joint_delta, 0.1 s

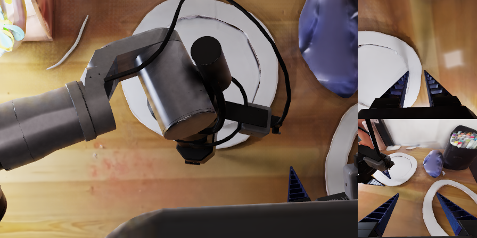R joints 47 -22 14 -142 -7 29 -88, 245 -218 107, 81 13 -57, 17 -99 1, 103. L joints -60 21 -66 -81 60 72 121, 313 -51 18, -6 -25 -97, -98 19 1, 44. Camera 135 8 876, 24 -1 -97, -6 -100 0

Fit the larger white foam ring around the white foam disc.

L498507488482501498483501
